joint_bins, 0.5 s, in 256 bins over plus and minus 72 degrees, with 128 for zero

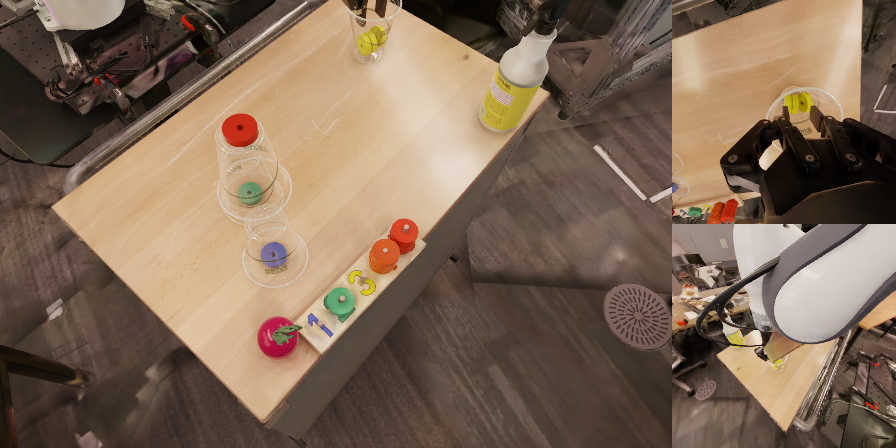R joints 34 17 -6 -123 4 140 41, 501 266 83, -1 0 -100, 26 97 -1, 37. Camera 897 -267 601, -30 34 -89, 74 67 1

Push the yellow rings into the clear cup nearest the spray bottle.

128 118 127 131 126 115 130 110
